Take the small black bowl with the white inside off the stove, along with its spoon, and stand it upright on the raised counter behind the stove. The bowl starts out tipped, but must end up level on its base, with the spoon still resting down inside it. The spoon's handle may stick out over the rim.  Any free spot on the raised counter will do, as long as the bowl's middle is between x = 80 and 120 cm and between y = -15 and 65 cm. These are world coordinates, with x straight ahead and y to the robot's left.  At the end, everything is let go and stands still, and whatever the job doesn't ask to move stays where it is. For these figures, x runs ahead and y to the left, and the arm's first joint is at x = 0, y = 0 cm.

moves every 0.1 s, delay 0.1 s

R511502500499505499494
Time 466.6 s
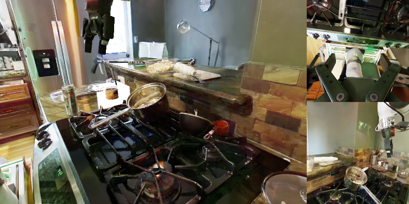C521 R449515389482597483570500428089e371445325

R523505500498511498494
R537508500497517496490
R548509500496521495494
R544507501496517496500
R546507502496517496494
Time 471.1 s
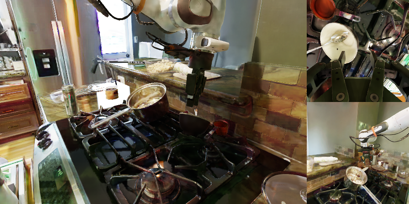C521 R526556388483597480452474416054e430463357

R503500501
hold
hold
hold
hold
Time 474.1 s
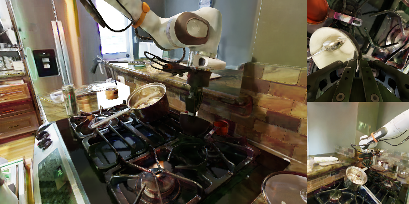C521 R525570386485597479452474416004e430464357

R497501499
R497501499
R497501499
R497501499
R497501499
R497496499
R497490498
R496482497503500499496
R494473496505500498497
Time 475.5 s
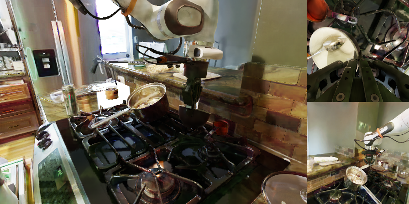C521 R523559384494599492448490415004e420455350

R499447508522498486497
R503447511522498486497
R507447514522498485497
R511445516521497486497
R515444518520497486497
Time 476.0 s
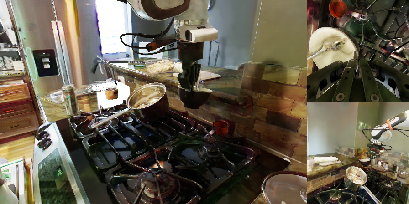C521 R523544387508598517449519416004e408448343

R513455514515497489497
R511468510510498492497
R509478506506498495497
R509483505504498496497
R509483505504498496497
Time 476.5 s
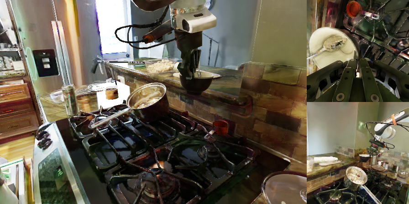C521 R524537389514596526450529418004e402447340

R510482505504498496496
R508483504503498497497
R506487503502499498497
R505492502
R503497501
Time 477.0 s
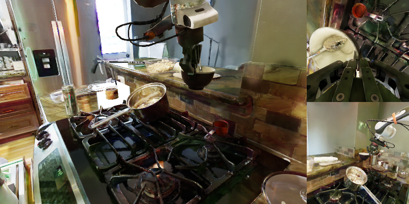C521 R526533390517594529453534419004e402446340

hold
hold
R500502501
R500502501
R500502501
R500502501
R500502501
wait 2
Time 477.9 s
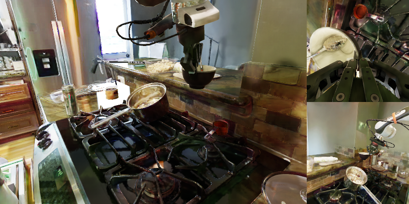C521 R526533390517594529453534419004e402447340

hold
hold
hold
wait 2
R509498508
R518495517500502500497
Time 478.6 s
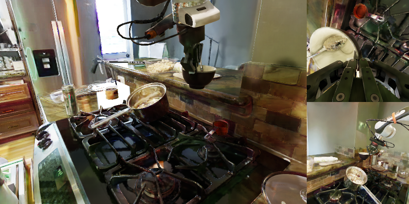C521 R527532390517594529453534418004e404447341

R528494526500504500497
R535495532500506500497
R535498531500506501497
R537500532499506501497
R538501532499507501497
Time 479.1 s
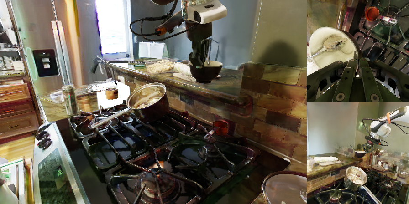C521 R536530401518594530450535421004e411450345

R538501531498507500497
R539503531498507500497
R541504531497507500497
R536505525497506500497
R537508525497506499497
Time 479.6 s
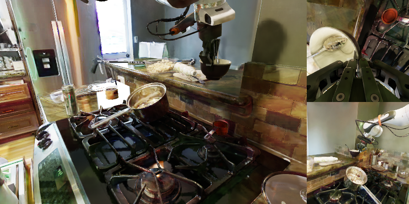C521 R548531413519594529445535424004e423457352

R538510525497506499497
R537513524497506499497
R536516523498505499497
R531519518498504499497
R527520514498503499497
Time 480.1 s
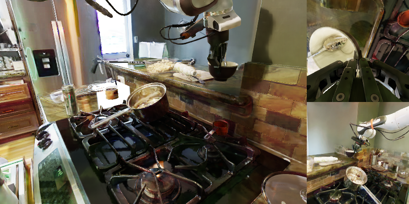C521 R558536423521594528442535427004e433466359

R520518508498503499497
R515516505498503499497
R511511501498503499497
R508508499498502499497
R507506498498502499497
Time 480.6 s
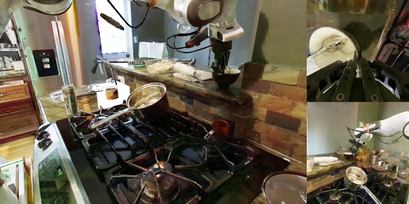C521 R562543426520594527441534427004e438472362

R506505497499502499497
R505505497499502498497
R505506497499502498497
R505506496499502498497
R505506496499502498497
R505506497499502498525
R505506497499502498525
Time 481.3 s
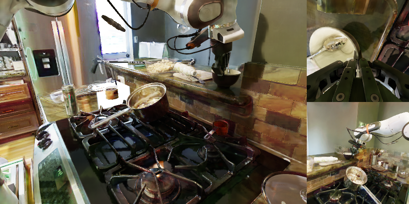C521 R562543426520594527441534426006e438473362

R505506496499502498523
R504506496499502499513
R502505497
R501503498
R500501498
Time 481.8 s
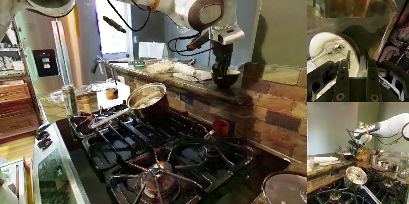C521 R563545426522594526440534427029e439474362

hold
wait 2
R498500500
hold
R497492498500500500511
R495484495500500500511
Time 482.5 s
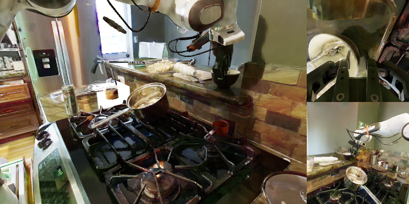C521 R563545426522594526440534427031e439473362

R491468491500500500531
R487455487500500500522
R481444483499500501540
R476438479499500503537
R479455483498500503528
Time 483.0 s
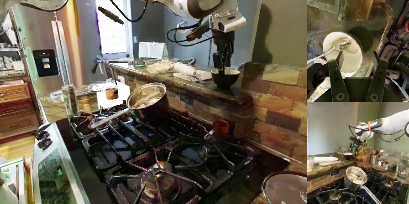C521 R562530423524593527441536428070e436469360

R483474487498500503518
R488492492498500503509
R491503494498500504500
R493505495498499503500
R493503496499499503500
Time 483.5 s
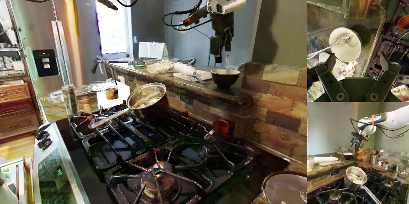C521 R559523421524594526440535428089e433466358

R495500497
R496499498
R498497500
R498497501
R499497502
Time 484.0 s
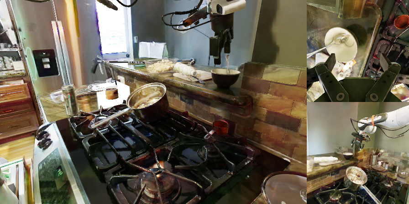C521 R558524419522594525440533428089e432465357

R500498502
hold
hold
hold
hold
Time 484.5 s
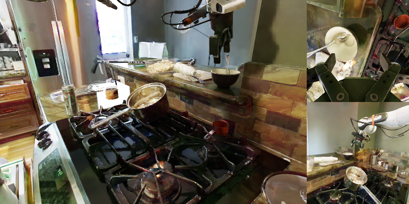C521 R558523419522594525440533427089e432465357

hold
hold
hold
hold
hold
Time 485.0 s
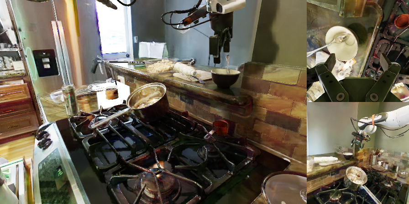C521 R558523420522594526440534427089e432465357

hold
hold
hold
hold
hold
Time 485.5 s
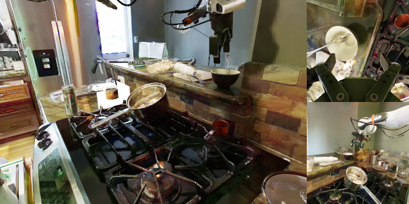C521 R558523420522594526440534427089e432465357

hold
hold
hold
hold
hold
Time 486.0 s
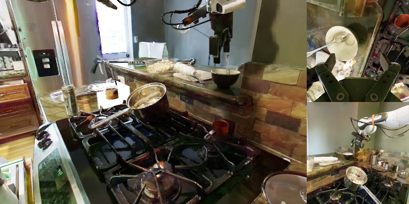C521 R558523420522594526440534427089e432465357

done
